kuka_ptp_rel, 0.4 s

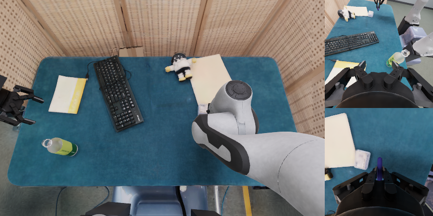R joints 5 8 2 -141 -4 150 43, 481 -194 104, 2 -3 -100, -98 -21 -1, 14. L joints 36 19 7 -107 -27 93 91, 436 506 216, -7 -63 -78, -99 -7 14, 85. Camera 241 4 854, 36 3 -93, 8 -100 0

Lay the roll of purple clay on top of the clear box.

R: PTP_REL {A1 -1.04, A2 6.49, A3 0.18, A4 9.16, A5 -0.37, A6 -2.96, A7 -0.74}
R: GRIP(0.1)
L: GRIP(85.0)
